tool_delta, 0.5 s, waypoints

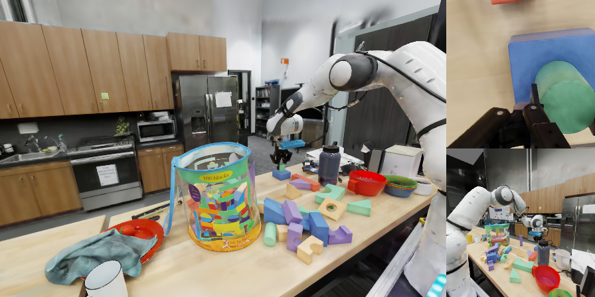R 316 409 992, 0 100 0, -96 0 -29, 35. Camera 469, -2 27 96, 100 6 0

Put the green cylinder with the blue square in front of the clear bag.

R501501453500500500465
